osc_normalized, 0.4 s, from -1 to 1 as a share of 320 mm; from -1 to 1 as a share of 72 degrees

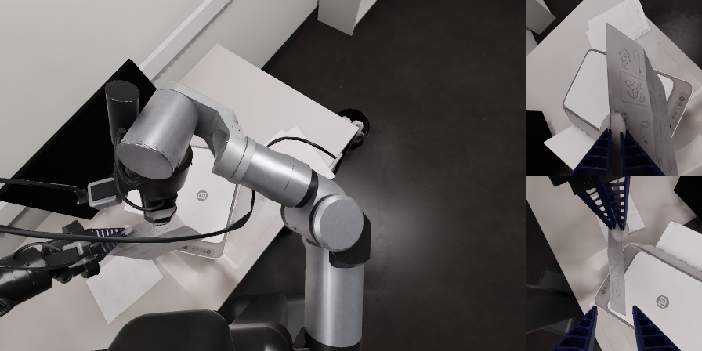R 329 98 556, -20 57 -80, 96 26 -6, 35. L 300 212 491, 42 -54 -73, -90 -20 -38, 10. Camera 204 -193 1062, 32 9 -95, -10 -99 -12

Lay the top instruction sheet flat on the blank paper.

[0.001, -0.001, -0.001, 0.000, 0.000, 0.000, 0.31, 0.017, 0.071, 0.000, -0.028, 0.029, 0.083, 1.00]
